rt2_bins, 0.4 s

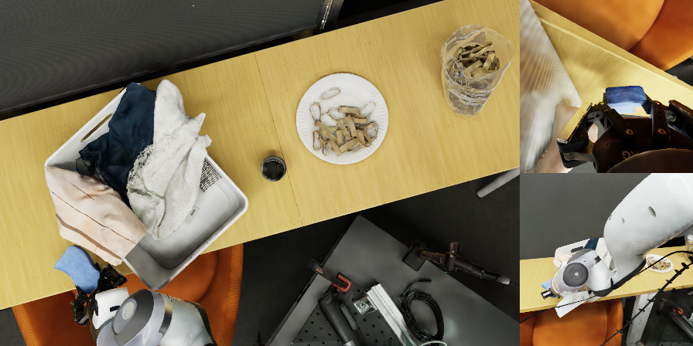R 773 223 73, 68 -5 -73, 9 100 2, 63. Camera 546 -154 1315, 5 -5 -100, -80 -60 -1

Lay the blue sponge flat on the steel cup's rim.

0 128 128 128 128 129 128 190
